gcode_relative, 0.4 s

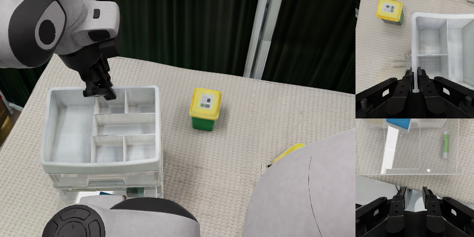R 167 147 126, 14 4 -99, 25 -97 0, 27. L 466 244 237, 7 -24 -97, -97 -25 -1, 5. Camera 10 -2 869, 55 13 -82, 22 -97 0

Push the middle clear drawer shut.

T1 G91 G1 X51.7 Y20.6 Z-3.3 A1.7 B-6.7 C0.2 S27.2
T2 G91 G1 X0.0 Y0.0 Z0.0 A0.0 B0.0 C0.0 S0.1
